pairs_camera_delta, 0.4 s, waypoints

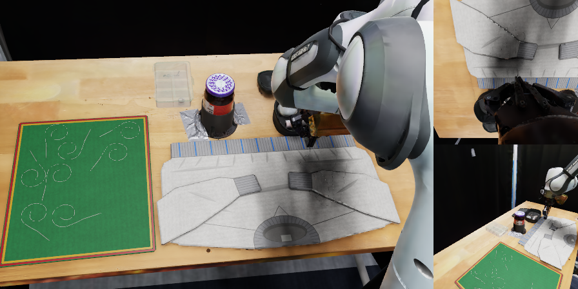R 215 -8 1011, -7 59 80, -99 5 -13, 1. Camera 856, 8 -58 -81

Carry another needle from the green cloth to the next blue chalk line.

position x=-5 y=-7 z=+34 rotation rx=+0.7 ry=+0.0 rz=-0.5 grip=-1
